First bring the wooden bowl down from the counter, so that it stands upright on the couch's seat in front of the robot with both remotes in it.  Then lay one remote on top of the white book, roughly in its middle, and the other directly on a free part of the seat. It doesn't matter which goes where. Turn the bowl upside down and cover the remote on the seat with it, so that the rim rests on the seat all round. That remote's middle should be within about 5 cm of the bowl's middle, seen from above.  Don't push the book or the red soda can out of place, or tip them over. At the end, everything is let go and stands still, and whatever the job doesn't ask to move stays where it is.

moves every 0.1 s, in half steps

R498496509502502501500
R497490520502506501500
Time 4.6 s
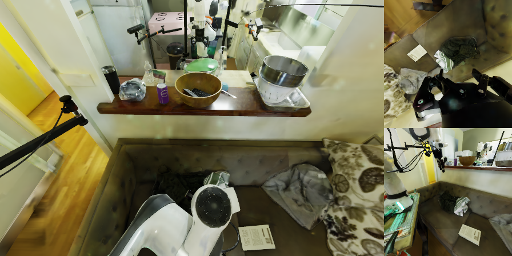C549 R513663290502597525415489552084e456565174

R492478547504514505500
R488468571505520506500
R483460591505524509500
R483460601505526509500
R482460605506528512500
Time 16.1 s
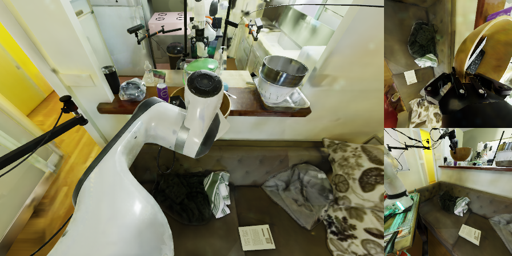C549 R510619351502590544504456590018e471559208

R490486480504494501490
R493486482
R495488486
R499492492
hold
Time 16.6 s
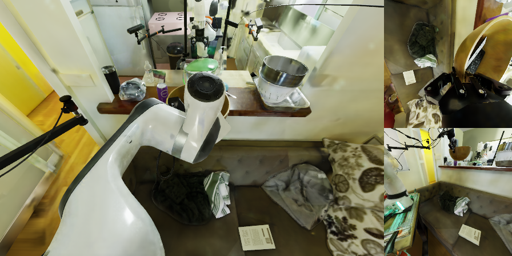C549 R509617348501589546502454589018e469559205

R500502503
R499504507
R499504507
R501502508
R501500508
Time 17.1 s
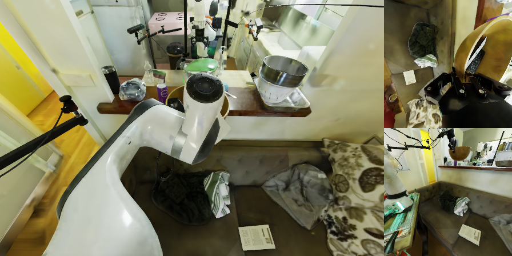C549 R509618348501589545502455589018e469559205

R502500507
R502500507
R501500508
R501498508
R501496508
R502494507
R501494506
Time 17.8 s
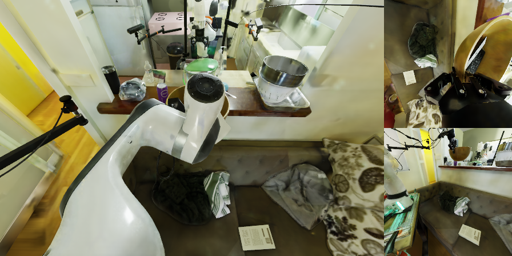C549 R509618349501589545502455589018e469559205

R502496504
hold
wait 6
R503512490498498499490
R506524482498494499490
R513548464498486499490
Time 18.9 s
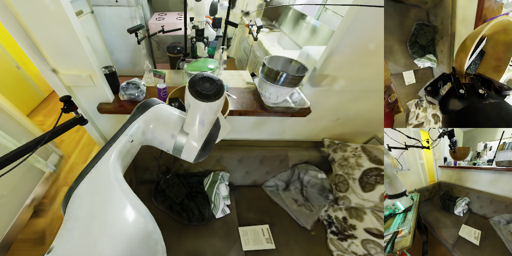C549 R510618349500589545501455589018e469559206

R516570447496478499490
R518578438496476499490
R517584429497474498490
R511582427498472499490
R506580424498470499490
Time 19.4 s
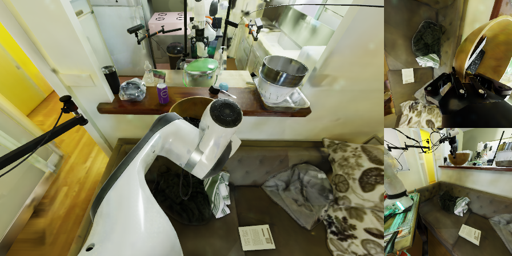C549 R515633341494590542489457590018e470559205

R496562434500476500490
R491562437501474498490
R487568439501472498490
R485578438501468498490
R484566445500472500490
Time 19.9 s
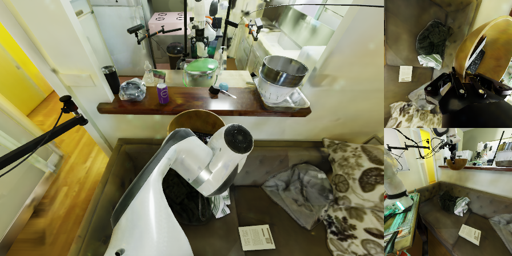C549 R518646333489591540474458587018e471559204

R484570445502470501490
R484574449502468501490
R482582448500464503490
R481572455500470503490
R481576455500470503490
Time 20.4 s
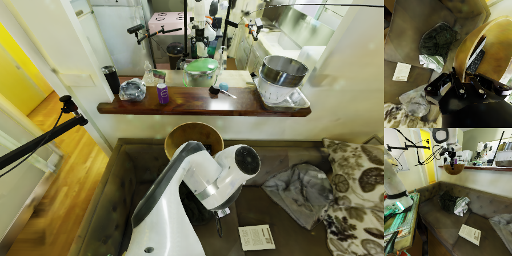C549 R519659326483591538460459582018e474559205

R481580455500468503490
R481586453500464503490
R479572458499468504490
R477576457499468504490
R476578456499466504490
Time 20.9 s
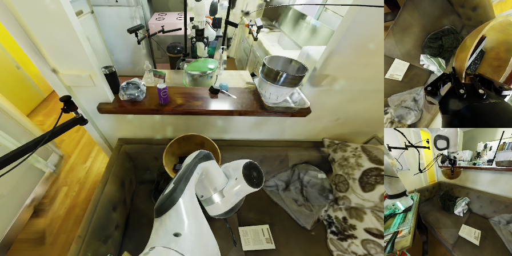C549 R521673320477591534446459573018e477560210

R475584450501464506490
R474570455501470506490
R474574455498468506490
R473576454498466506490
R471582450499462507490
